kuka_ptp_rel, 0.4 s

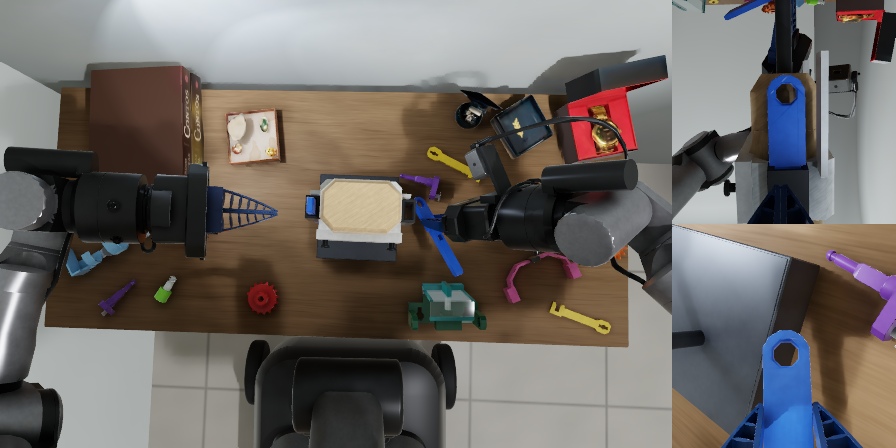R joints -39 -63 52 -96 -96 49 -80, 348 -129 87, 6 60 -80, 27 -78 -56, 25. L joints -21 48 -13 -85 126 79 0, 344 118 250, -1 -97 -26, 100 -1 0, 0. Camera 292 5 858, 6 4 -100, 1 -100 -4

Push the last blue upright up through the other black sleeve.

R: PTP_REL {A1 -0.10, A2 0.49, A3 -0.91, A4 1.92, A5 -4.48, A6 0.41, A7 12.46}
R: GRIP(11.3)
